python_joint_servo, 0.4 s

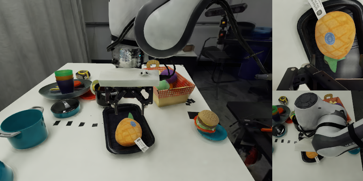R joints -3 30 -3 -112 2 143 82, 617 -62 94, -1 0 -100, 100 4 -1, 80. Camera 566 340 399, 7 -87 -48, -100 -8 0
arm.servo_j([-0.057, 0.529, -0.044, -1.947, 0.027, 2.490, 1.423])
arm.gripper.move(0.080)

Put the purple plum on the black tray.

arm.servo_j([-0.172, 0.419, -0.047, -2.061, -0.033, 2.483, 1.031])
